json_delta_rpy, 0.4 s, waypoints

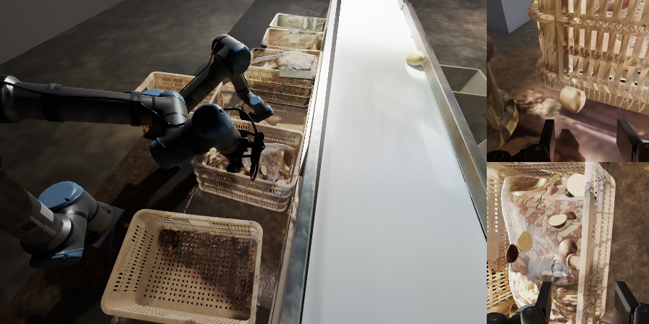R 526 19 535, 10 44 -89, 6 -90 -43, 51. L 249 576 64, -80 -39 -46, -44 90 0, 49. Camera 670 -434 1122, -18 59 -79, 95 30 0

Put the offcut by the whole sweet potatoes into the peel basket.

{"right": {"position": {"x": 0.0, "y": -0.1, "z": 0.2}, "rotation": {"roll": 0.0, "pitch": 0.1, "yaw": 0.0}, "grip": 0.57}, "left": {"position": {"x": -46.2, "y": -35.2, "z": -26.5}, "rotation": {"roll": 0.0, "pitch": 0.5, "yaw": -5.0}, "grip": 0.49}}
